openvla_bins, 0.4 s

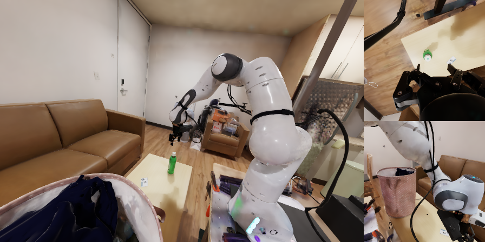R -55 187 924, -12 95 30, -57 18 -80, 88. Camera 770, 17 -94 -29

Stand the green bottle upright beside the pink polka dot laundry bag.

132 155 138 124 133 135 255
